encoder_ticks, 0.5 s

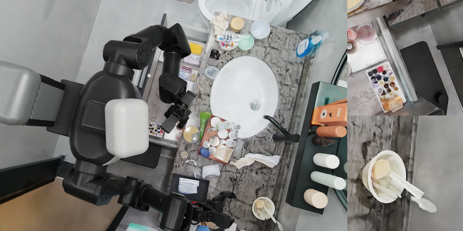R joints -20 -8 -1 -124 -1 82 12, 596 -244 556, 82 9 -56, 13 -99 2, 92. L joints -24 43 -57 -148 -48 60 -104, 218 63 486, -15 -32 -94, -92 40 1, 53. Camera 234 12 1630, -2 7 -100, 97 26 0
1816,1957,2040,634,2031,2983,2183,92,1775,2542,1396,360,1506,2732,870,53

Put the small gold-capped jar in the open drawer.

1816,1957,2040,634,2031,2983,2183,92,1510,2314,1273,645,1639,2760,922,54
